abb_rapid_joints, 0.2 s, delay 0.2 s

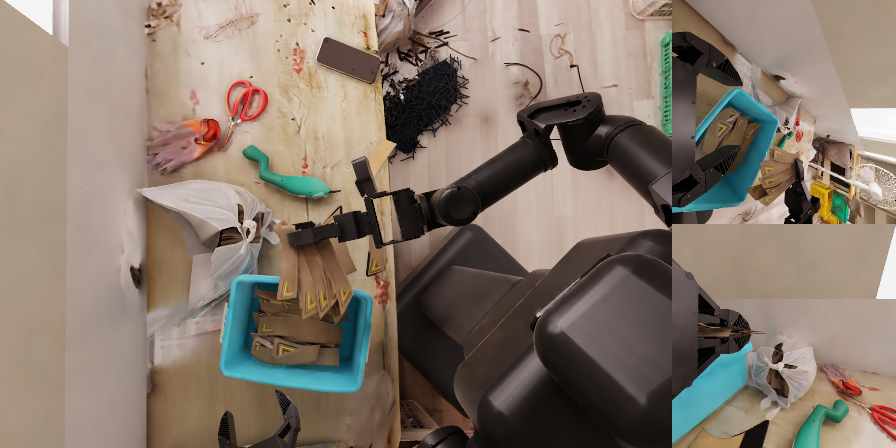R joints -35 -25 81 -104 -122 -20 -8, 408 176 246, 54 81 -23, -8 -22 -97, 5. L joints 38 9 58 -140 6 41 -70, 256 440 293, 74 -30 -59, -38 -93 0, 94. Camera 338 124 1190, 3 -3 -100, -72 -70 0
T_ROB_R: MoveAbsJ [-35.2,-24.9,81.3,-104.4,-122.4,-19.7,-8.2], vmax, fine, tool0;
T_ROB_R: g_MoveTo 5.4;
T_ROB_L: MoveAbsJ [38.1,8.9,58.0,-140.0,5.5,41.3,-69.8], vmax, fine, tool0;
T_ROB_L: g_MoveTo 94.4;

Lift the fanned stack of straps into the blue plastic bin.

T_ROB_R: MoveAbsJ [-37.5,-19.8,82.8,-100.8,-121.1,-14.9,-10.5], vmax, fine, tool0;
T_ROB_R: g_MoveTo 0.0;
